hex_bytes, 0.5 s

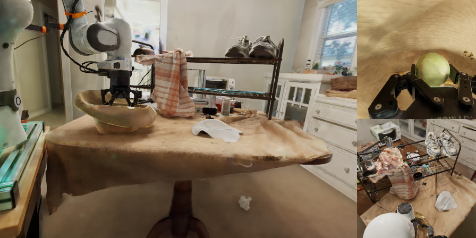R -223 177 771, 0 100 -2, 92 0 39, 64. Camera 238, 1 23 97, 100 -6 0

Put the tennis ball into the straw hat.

7FC8088008088018091B0
